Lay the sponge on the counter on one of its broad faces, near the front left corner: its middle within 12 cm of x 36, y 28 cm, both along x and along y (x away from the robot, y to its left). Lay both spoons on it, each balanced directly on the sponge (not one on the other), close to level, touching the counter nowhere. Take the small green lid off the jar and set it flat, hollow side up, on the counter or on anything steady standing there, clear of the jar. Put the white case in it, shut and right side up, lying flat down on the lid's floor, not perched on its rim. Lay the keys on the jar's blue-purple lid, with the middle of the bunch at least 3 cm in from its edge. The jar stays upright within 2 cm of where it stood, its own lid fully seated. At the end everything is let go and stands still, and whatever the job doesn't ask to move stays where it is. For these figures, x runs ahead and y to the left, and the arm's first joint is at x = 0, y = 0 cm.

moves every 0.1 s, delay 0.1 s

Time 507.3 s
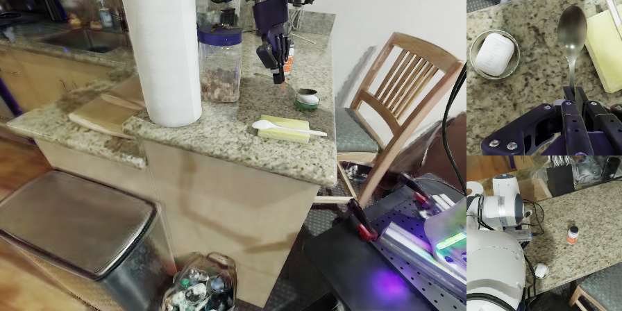C542 R531557386527594481443500418007e610462338

R496503477499482498493
R495506473499480496493
R496508472498479496493
R497507477498481496493
R498511480497484496493
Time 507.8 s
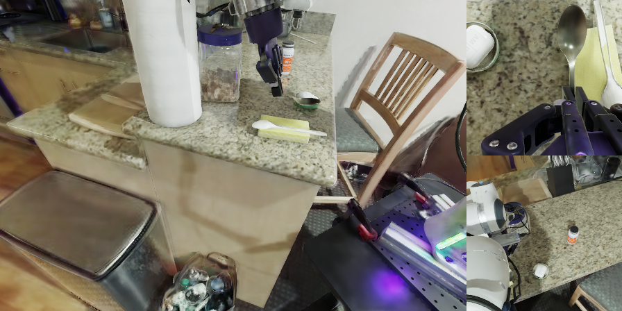C542 R529560374535593488465501406007e609462334

R498513486497488497493
R498515490497490497493
R496516493498491498493
R495514497498493498493
R494513500499494499493
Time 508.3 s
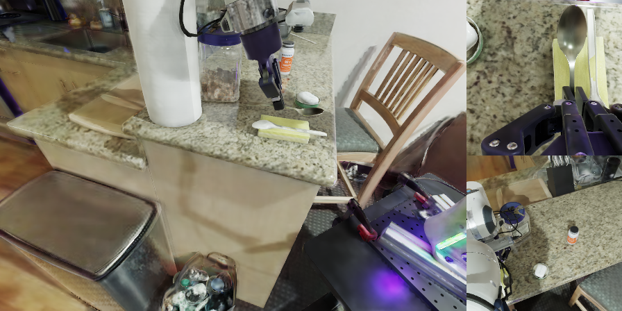C542 R530564367540591491476501403007e608462333

R493512502499496500493
R493512504499497501493
R493512504499497501493
R494512504499497501493
R494511504499497500493
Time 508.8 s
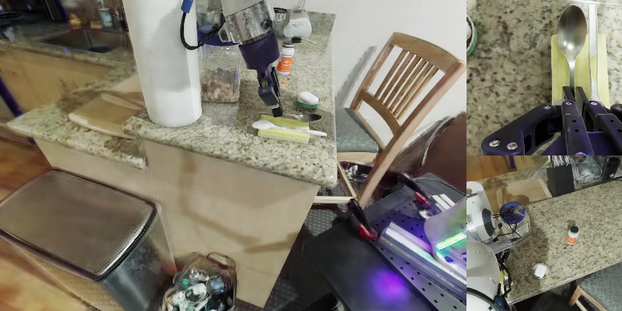C542 R530568366541591492478501402007e607463334

R494508504
R493506504
R493504504
R493503504
R493502504
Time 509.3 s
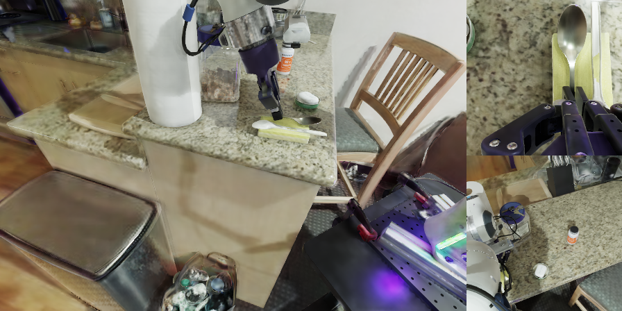C542 R530570366541591492479501402007e606463334

R493502504
R493502503
R494501503
R495500503
R496499503
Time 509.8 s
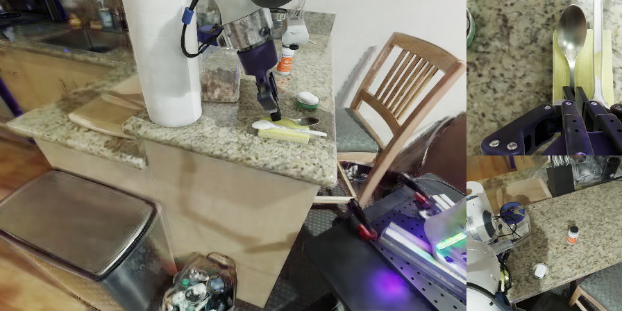C542 R529571366541591492481501402007e606463334

R498499502
hold
hold
R502499499
R502499499
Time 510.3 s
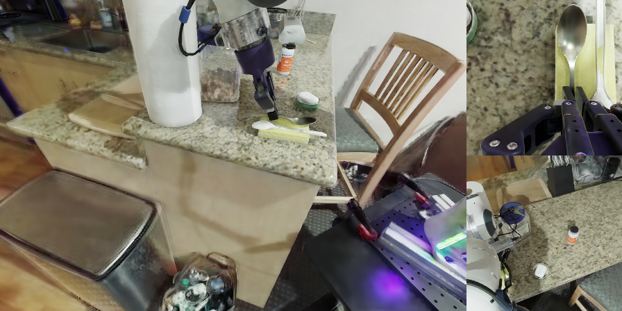C542 R528571367541591492481500402007e605464335

R502499499
R502499499
R502499499
R502499499
R502499499
R502499499
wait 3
R500499500500501500514
R500499500500501500514
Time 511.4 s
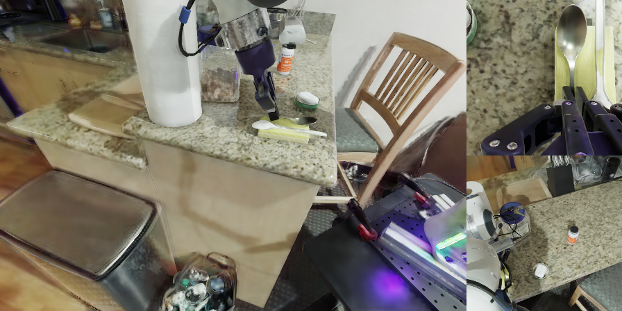C542 R528571367541591492481500402007e605464335

R500499500500501500513
hold
hold
hold
hold
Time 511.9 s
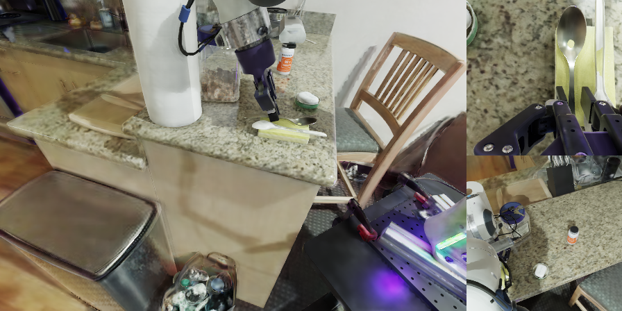C542 R528570367541591492481500402021e605464335

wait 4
R497487500
R495474500
R495457499
R496445497
R505440492
R512440487
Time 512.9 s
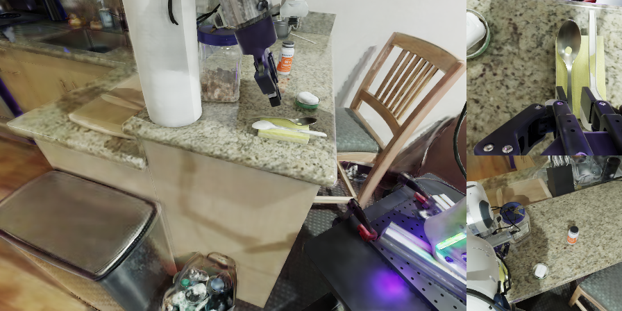C542 R528559368542590492480501402021e606463334

R512459488
R508478491498498502500
R503494494498498502500
R501503495497497501500
R501506496497497500500
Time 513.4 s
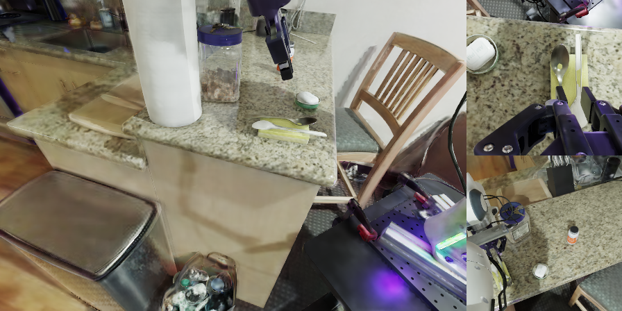C542 R530545366541591493478502402021e612460330

R501506496497497500500
R501505497
R500504498
R500502499
hold
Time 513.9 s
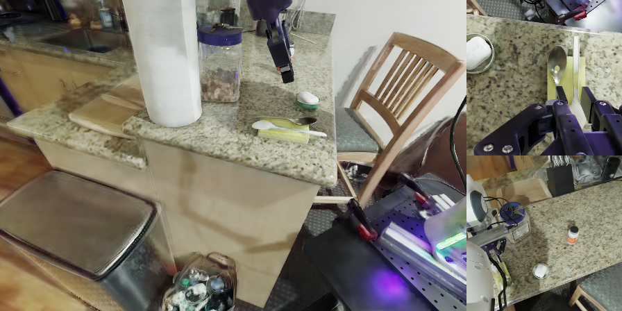C542 R531546365542591492481500402021e611460330

hold
R499500502
R499500502
R499500502
hold
hold
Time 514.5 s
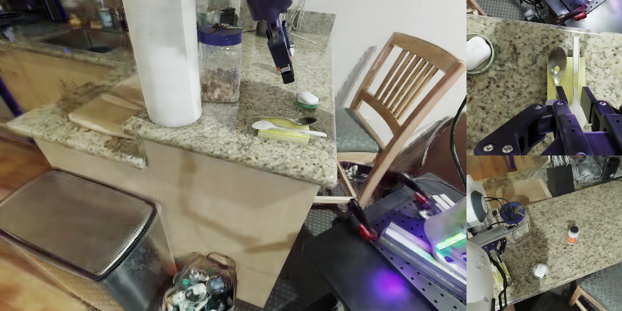C542 R531546365542590492481500402021e611460330

hold
hold
hold
hold
hold
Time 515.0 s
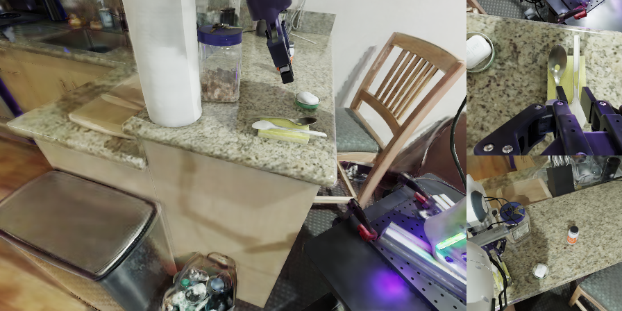C542 R531546365541591492481500402021e612460330

hold
hold
hold
hold
hold
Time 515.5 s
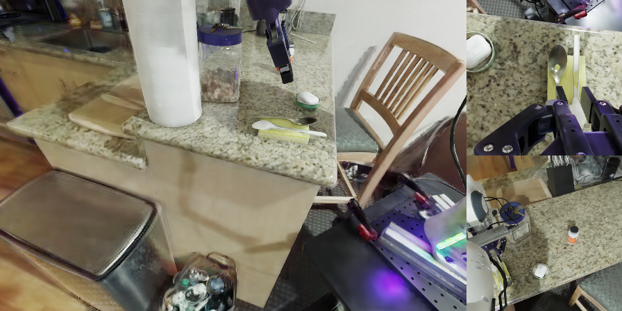C542 R531546365541591492481500402021e612460330

hold
hold
hold
hold
hold
